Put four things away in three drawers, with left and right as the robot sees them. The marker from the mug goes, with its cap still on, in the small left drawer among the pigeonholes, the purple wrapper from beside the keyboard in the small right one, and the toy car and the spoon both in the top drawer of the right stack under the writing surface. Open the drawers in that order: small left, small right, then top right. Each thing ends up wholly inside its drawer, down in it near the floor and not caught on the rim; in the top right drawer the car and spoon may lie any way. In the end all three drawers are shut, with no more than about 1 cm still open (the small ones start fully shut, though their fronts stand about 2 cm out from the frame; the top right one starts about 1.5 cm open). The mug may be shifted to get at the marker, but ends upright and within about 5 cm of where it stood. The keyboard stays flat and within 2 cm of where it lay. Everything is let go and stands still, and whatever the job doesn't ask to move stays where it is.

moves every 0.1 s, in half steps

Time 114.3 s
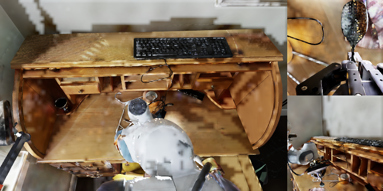C555 R497707342505598521461521410007e506565246

R545496473500506500494
R567494462500508500494
R542496476
R535498479498504501494
R544498474498506501494
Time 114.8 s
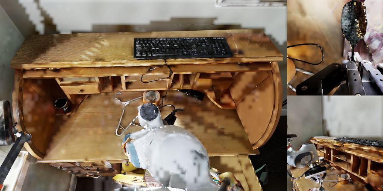C555 R510706335506598519455520413007e508563242

R566494464498508501494
R539496475
R532496479498504501494
R544496474498506501494
R569494464500506500494
